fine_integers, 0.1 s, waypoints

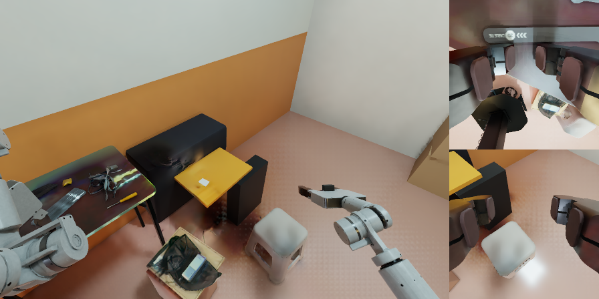R 734 -429 -26, 76 -1 -65, 0 -100 1, 101. L 430 649 11, 1 -1 -100, 96 -29 1, 44. Base. Camera 57 1 779, 77 0 -64, 0 -100 0
73375,-42902,-2569,28437,75,13164,10100,42960,64891,1145,25184,18588,-35,4362,0,0,0

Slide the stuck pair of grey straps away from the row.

73370,-42933,-2585,28434,76,13159,10100,43044,65928,1164,25850,17758,23,4349,-44,-28,10
